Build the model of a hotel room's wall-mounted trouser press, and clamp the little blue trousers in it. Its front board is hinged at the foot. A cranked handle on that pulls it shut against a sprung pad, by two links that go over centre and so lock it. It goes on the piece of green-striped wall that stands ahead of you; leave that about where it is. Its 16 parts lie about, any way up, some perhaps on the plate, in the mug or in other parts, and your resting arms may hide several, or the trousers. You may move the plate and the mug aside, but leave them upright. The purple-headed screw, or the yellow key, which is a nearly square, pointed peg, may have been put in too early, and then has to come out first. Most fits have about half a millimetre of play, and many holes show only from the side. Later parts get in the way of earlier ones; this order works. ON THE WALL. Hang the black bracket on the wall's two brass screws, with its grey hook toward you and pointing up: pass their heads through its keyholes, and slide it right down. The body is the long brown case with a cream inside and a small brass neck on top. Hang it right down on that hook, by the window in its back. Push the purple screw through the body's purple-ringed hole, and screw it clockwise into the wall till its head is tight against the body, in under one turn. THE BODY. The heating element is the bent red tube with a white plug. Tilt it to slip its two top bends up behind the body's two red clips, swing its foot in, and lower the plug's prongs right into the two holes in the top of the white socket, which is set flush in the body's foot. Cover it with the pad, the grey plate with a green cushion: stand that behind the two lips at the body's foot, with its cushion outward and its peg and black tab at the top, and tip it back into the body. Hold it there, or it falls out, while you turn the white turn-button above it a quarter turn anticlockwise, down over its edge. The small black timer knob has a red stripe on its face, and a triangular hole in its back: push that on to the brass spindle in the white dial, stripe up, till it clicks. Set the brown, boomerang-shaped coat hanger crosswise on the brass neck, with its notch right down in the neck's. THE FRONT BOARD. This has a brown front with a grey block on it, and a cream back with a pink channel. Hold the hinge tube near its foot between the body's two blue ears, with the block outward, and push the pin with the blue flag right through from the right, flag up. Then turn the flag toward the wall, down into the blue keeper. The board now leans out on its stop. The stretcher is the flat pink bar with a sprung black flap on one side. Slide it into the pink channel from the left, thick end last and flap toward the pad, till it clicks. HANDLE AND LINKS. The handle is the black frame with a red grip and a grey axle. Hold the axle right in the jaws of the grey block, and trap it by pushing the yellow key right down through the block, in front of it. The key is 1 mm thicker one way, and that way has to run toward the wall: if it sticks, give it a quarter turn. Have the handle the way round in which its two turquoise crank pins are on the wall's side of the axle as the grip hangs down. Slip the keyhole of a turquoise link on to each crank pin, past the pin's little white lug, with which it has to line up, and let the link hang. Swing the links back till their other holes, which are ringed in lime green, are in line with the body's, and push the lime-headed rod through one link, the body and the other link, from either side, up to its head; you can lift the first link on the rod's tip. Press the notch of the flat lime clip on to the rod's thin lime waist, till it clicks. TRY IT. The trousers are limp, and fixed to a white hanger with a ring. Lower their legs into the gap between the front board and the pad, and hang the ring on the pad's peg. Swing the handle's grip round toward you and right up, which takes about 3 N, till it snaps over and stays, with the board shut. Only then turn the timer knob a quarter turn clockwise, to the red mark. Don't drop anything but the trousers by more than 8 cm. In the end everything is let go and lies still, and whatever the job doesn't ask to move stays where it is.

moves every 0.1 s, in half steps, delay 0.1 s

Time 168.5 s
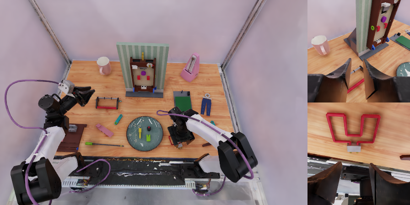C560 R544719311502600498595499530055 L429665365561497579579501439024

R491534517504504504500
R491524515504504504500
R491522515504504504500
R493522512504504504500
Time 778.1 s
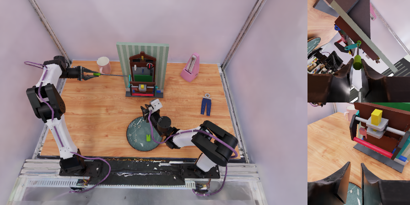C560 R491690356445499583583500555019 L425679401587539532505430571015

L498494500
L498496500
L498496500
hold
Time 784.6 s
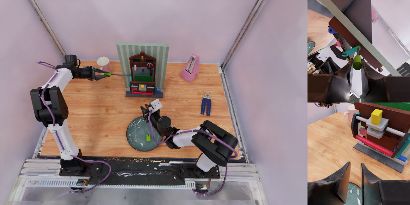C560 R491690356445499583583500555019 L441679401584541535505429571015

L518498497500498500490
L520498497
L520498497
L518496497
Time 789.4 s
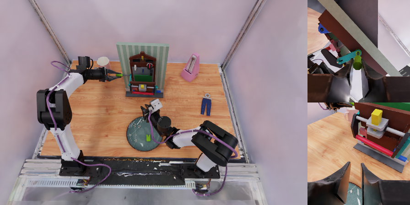C560 R491690356445499583583500555019 L457679399584542536504430572015

L523494489504510496490
L523494489504510496490
L521494489504510496490
L521494489504510496490
L521494489504510496490
L521494489504510496490
L521494489504510496490
L518496493504508498490
L512496495504504498490
L506498498
L502500502504500500490
L498500504
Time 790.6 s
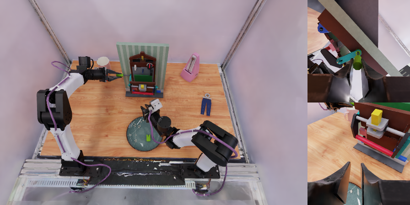C560 R491690356445499583583500555019 L458679399584541536504430571015

hold
L498500502500500500490
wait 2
L498500502498500500537
L498500502498500500537
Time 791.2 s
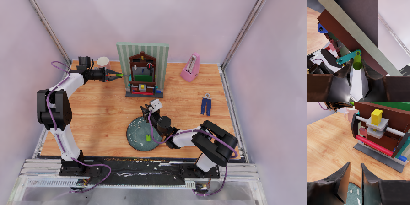C560 R491690356445499583583500555019 L458679399584541536504430571016

L498500502498500500534
L490500507
L484500507
L488500507
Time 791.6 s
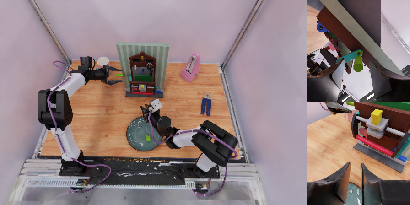C560 R491690356445499583583500555019 L460679398584541535505430571051

L488500507
L488500507
L490502505
L494506502
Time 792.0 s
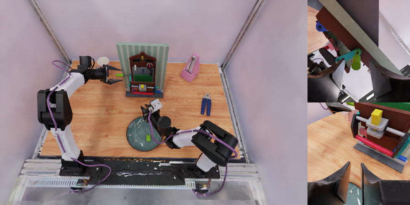C560 R491690356445499583583500555019 L459678399584541535504430571051

L500508500
L502506500
L502506500
L502506500
L502506500
L502506500
L502506500
L502506500
L502506500
L502506500
L502506500
L502504500
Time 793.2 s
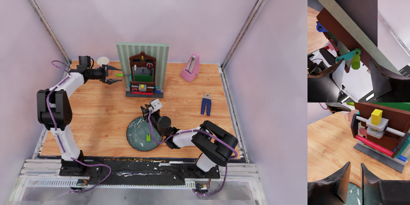C560 R491690356445499583583500555019 L458678399584541536504430572051

hold
hold
hold
L500498498516502499500
L498496498530504498500
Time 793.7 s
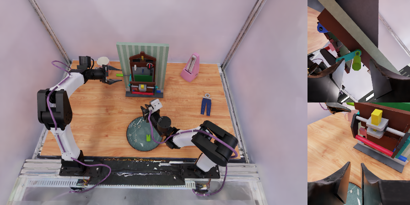C560 R491690356445499583583500555019 L458679399584541536504430572051

L496498496544504497500
L496490494552506497500
L492474496562506496500
L490458499568506494500
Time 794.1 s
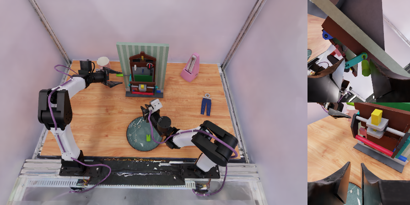C560 R491690356445499583583500555019 L459684398585536538505422563051

L490454501570504494500
L492454498570504494500
L494456496568504496500
L494458498568504496500
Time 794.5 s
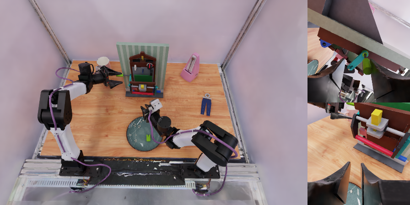C560 R491690356445499583583500555019 L458683398587523544504408540051

L494462500568504494500
L494472502566502494500
L492484502548500495500
L492490502528498496500
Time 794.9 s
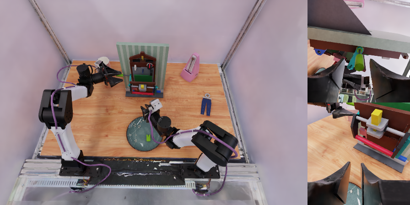C560 R491690356445499583583500555019 L459679398589507545503401511051

L490486501516496497500
L490486503510496497500
L490492503504494498500
L490496503502494498500
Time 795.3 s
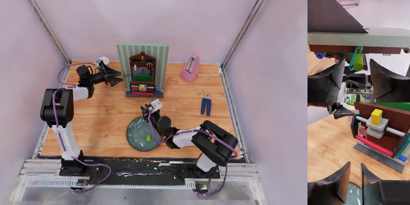C560 R491690356445499583583500555019 L459678398590503544502400501051

L490498503500494498500
L492498504
L496496504
L498496502
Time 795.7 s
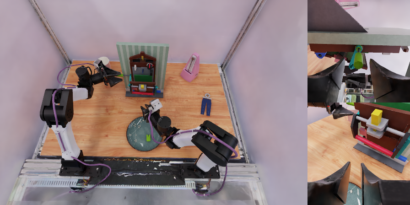C560 R491690356445499583583500555019 L458678397589502545501400501051

hold
hold
hold
hold
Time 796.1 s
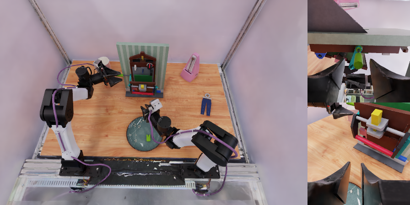C560 R491690356445499583583500555019 L458678398589502545501400501051

hold
hold
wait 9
L500496500500500500460
L500498500500500500460
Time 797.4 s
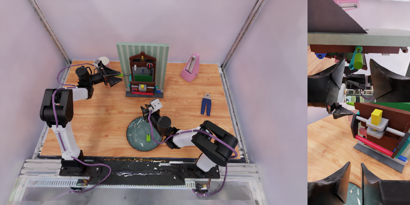C560 R491690356445499583583500555019 L458678398589502546501400501046

L500498500500500500460
L500500500498500500485
L500500500498500500485
L500500500500500500485
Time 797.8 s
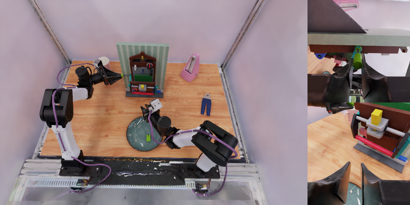C560 R491690356445499583583500555019 L458678398589501546501400501016

hold
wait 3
R507498514489504511500
R514498529477508521500
R522496537466512528500
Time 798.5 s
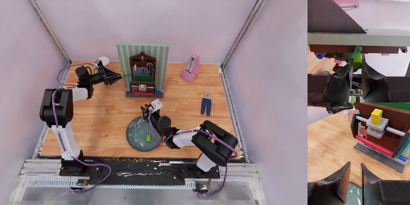C560 R491690356445500583583502555019 L458678398589502546501400501016

R524486539460514534500
R522476531458512536500
R519478523454510535500
R521488519450510533500
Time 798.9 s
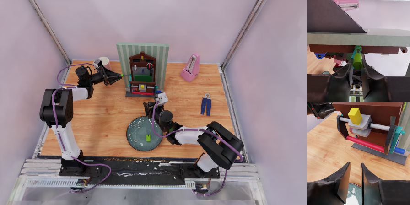C560 R496689361451506587586523546019 L458678398589502546501400501016

R523496517448510531500
R523502513446510529500
R525502509445510527500
R524500507445510527500
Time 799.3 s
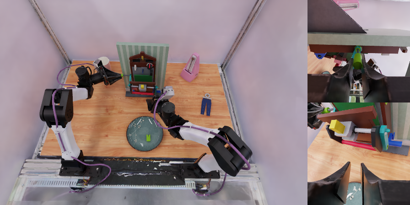C560 R500688365455519587583544533019 L458678398589502546501400501016

R526496505446510529500
R526496503448510529500
R526496501446510529500
R524496499448510529500
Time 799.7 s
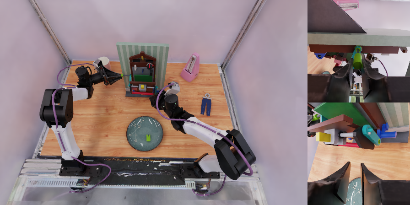C560 R504688367458534584578560516019 L458678398589502546501400501016

R524492499448510531500
R524490499448510531500
R522490499448510531500
R520492499448510531500
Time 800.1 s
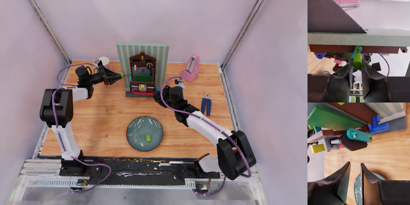C560 R509687368458546578570572495019 L458678398589502546501400501016

R518500497446508529500
R518508495444508529500
R520510495442508529500
R518506495444510531500
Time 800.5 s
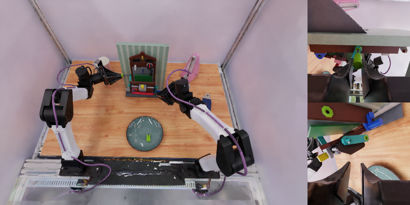C560 R513686369455556569558577475019 L458678398589502546501400501016

R516504495444510531500
R514502495446510531500
R514502495446508531500
R512500497446508533500
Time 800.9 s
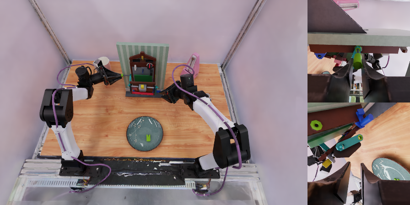C560 R516686370451565558545576453019 L458678398589502546501400501016

R512500495446508533500
R510500495444508535500
R508500494444508535500
R506500496444508535500
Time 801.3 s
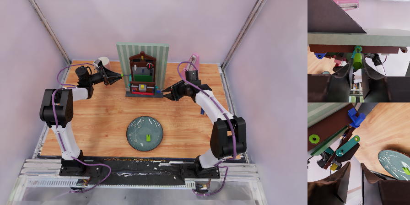C560 R519687372444569546532569435019 L458678398589502546501400501016

R506500496444510535500
R504498498444508537520
R502498498444508537520
R500498500444508537515
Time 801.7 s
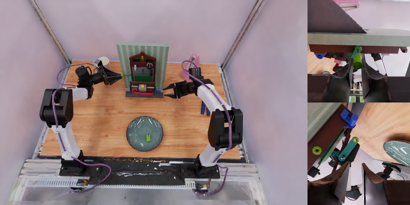C560 R521688374437570534519556419031 L458678398589502546501400501016

R498498500444508537500
R494498502444508539500
R492500504442508539500
R488502507442508541500
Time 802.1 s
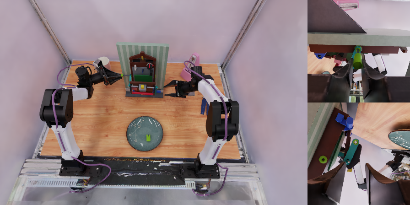C560 R521689377428566522508539408039 L458678398589502546501400501016

R484500507444508539500
R486494501454506533500
R486490501462504528500
R486488499467502524500
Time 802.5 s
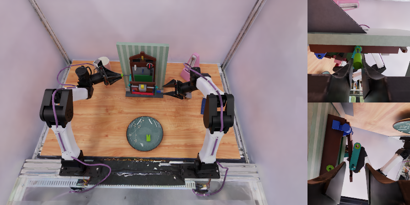C560 R519692379421560513501522402039 L458678398589502546501400501016

R486490501469502522500
R484494501469502522500
R484496501469502522500
R486496501471502520500
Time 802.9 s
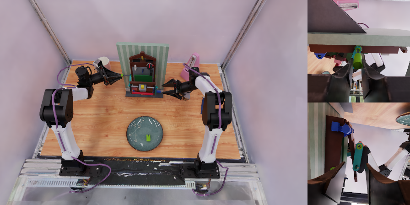C560 R518693381417556509498514401039 L458678398589502546501400501016

R490492499475502517500
R492488494479500513500
R493486490483500513500
R493486490485500511500
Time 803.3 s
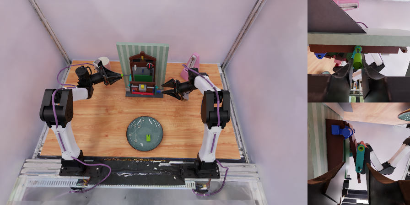C560 R517693382416553507497508400039 L458678398589502546501400501016

R493488490485500511500
R493490490485498511500
R495492490486498509500
R498496492490500507500
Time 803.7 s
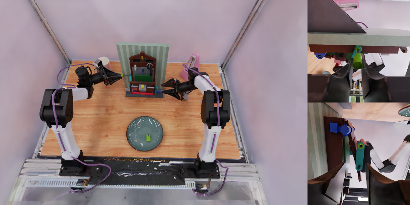C560 R517692382414551506496505400039 L458678398589502546501400501016

R498498494494500502500
R500498496
hold
hold
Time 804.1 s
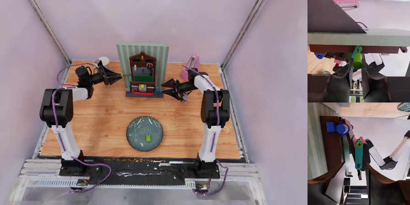C560 R517692381413549504497501400039 L458678398589502546501400501016

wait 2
R492504498
R484508497500502500500
R478512495
R471516492500504500500
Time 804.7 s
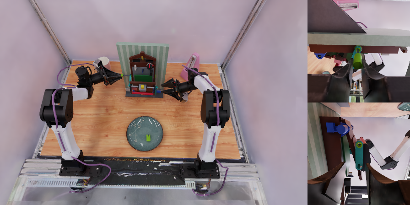C560 R516692381413549504496500400039 L458678398589502546501400501016

R470512494
R474504495506504500500
R478494499510504499500
R482490501510504499500
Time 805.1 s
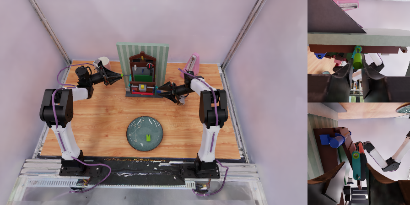C560 R512697380413549502495495400039 L458678398589502546501400501016

R482490501510504499500
R480492499510504499500
R484492497510504499500
R488488499510502497500
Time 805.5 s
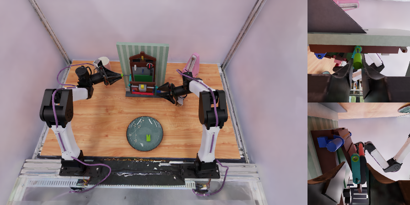C560 R510698379412548504493495400039 L458678398589502546501400501016

R494486502510502497500
R498486502510502497500
R498486502510500497500
R498486500510500497500
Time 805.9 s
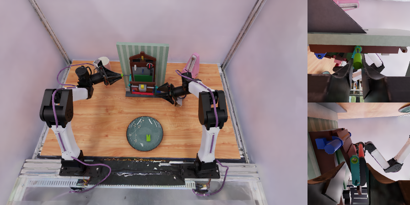C560 R509698379412548504492495400039 L458678398589502546501400501016

R498488500510500497500
R498494498508500498500
hold
R500508500
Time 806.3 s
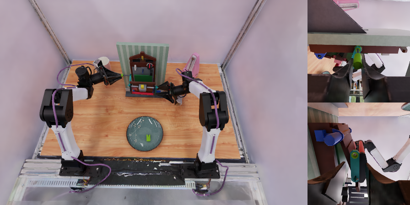C560 R509695379412547506493499400039 L458678398589502546501400501016

R502510500
R502508502
R500506500
R500506500
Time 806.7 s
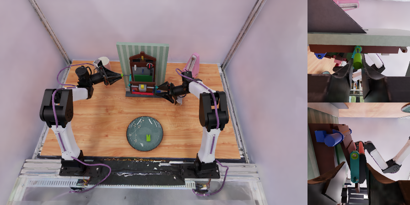C560 R509695379413548507492500400039 L458678398589502546501400501016

R500504500
R500504500
R500504500
R500504500
R500504500
R500504500
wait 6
R500504500498500500461
R500504500498500500461
R500504500498500500474
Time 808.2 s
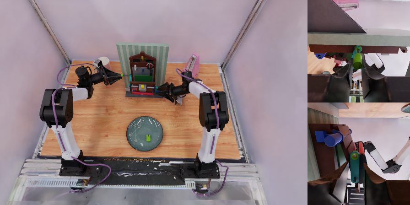C560 R509695379413548507492500400022 L458678398589502546501400501016

R500502500498500500483
R500502500498500500483
R500502500500500500483
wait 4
R500500506516496497490
R501500514532492496490
R501498520546492495490
R501496524558494495490
